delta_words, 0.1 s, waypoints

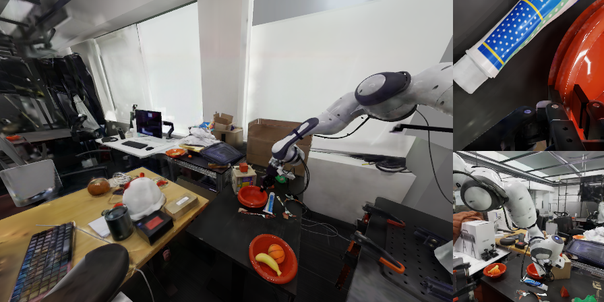R 235 550 732, -39 90 -21, -79 -44 -43, 15. Camera 616, 0 37 93, 100 -1 0

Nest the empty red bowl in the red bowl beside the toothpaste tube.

R left 6 near 2 tipnear 1 ccw 1 close 14
